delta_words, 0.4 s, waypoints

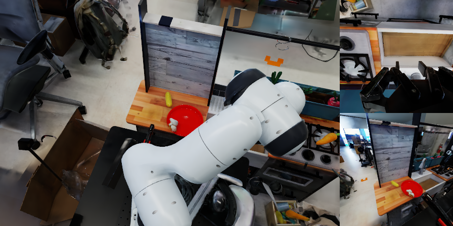R 393 1170 619, 4 96 27, -98 -2 22, 52. Camera 1265, 0 85 52, 100 0 0

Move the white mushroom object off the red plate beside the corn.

R left 165 up 22 away 47 tipnear 7 ccw 3 close 1
